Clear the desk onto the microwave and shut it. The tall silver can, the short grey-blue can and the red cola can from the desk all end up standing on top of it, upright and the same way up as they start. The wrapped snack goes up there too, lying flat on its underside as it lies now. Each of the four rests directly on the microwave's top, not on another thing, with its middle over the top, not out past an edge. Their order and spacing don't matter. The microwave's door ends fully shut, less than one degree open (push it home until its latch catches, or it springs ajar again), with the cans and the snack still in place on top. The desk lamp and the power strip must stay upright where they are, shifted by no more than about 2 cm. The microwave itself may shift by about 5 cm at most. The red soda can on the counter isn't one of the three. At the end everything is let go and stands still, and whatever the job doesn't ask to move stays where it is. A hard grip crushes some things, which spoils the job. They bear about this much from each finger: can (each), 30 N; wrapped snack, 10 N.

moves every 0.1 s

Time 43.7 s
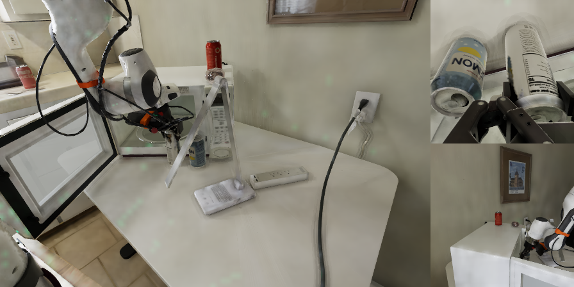C530 R449602442514595530409500541056e422466341

R500457493
R501447491498502500500
R502451488
R501460486498501500500
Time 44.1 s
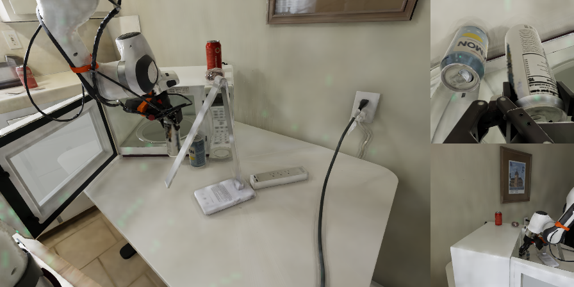C530 R450591443514594530410500543056e420463335

R499474486
R498486486
R497494485
R496496485497499501500
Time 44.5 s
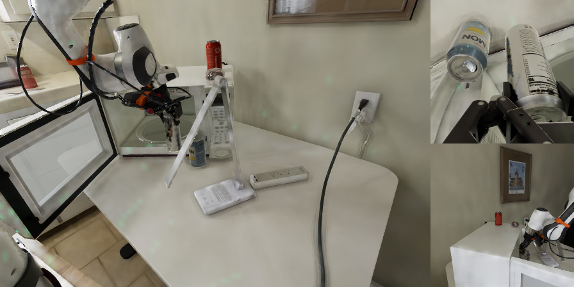C530 R451587443515594530410500544056e419461332

R496496486497499501500
R496495486
R497494488
R498494491
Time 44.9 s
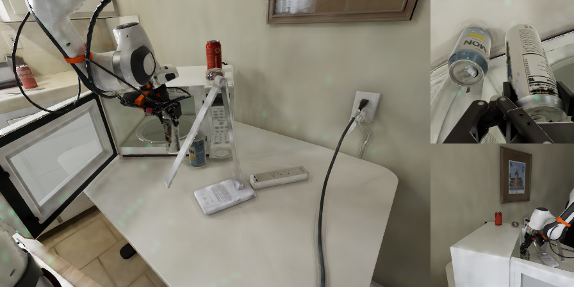C530 R450587441514595528410500544056e418460331

R499495494
R499498497
hold
R500502501
